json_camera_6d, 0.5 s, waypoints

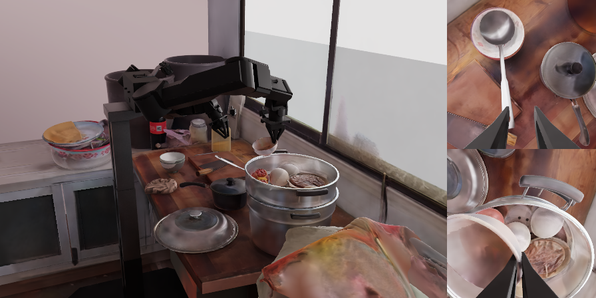R 204 -34 1674, 0 92 39, 89 -18 42, 5. L 12 -67 2060, 46 89 9, -34 27 -90, 28. Camera 923, 0 -94 -34
{"right": {"position": [0.204, -0.034, 1.674], "rotation": [-0.455, -0.346, 0.821, 0.891, -0.182, 0.417], "gripper": 0.005}, "left": {"position": [0.012, -0.067, 2.060], "rotation": [0.823, -0.378, -0.425, -0.341, 0.271, -0.900], "gripper": 0.028}}

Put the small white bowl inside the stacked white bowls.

{"right": {"position": [0.171, -0.085, 1.766], "rotation": [0.085, -0.468, 0.880, 0.983, -0.105, -0.151], "gripper": 0.000}, "left": {"position": [0.038, -0.090, 2.026], "rotation": [0.897, -0.441, -0.040, 0.022, 0.134, -0.991], "gripper": 0.030}}
